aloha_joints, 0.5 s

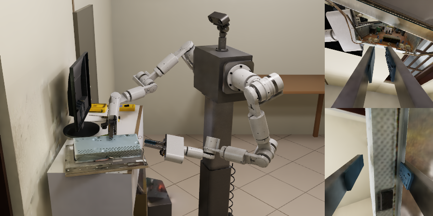R joints -37 93 57 -36 87 53 7, 606 61 68, 27 87 -41, -3 -42 -91, 50. L joints -68 -94 145 -97 -45 -40 -130, 439 117 52, 93 -27 25, 34 89 -30, 17. Torso joints 396. Base. Camera 901 1737 849, -30 -89 -34, -95 32 0
[-1.193, -1.636, 2.526, -1.699, -0.780, -0.706, -2.265, 0.18, -0.651, 1.627, 0.995, -0.629, 1.523, 0.920, 0.127, 0.54, 0.396, 0.000, 0.000, 0.000]

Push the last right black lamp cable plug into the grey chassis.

[-1.193, -1.636, 2.526, -1.699, -0.780, -0.706, -2.265, 0.19, -0.611, 1.601, 0.926, -0.670, 1.451, 0.946, 0.265, 0.60, 0.396, 0.000, 0.000, 0.001]
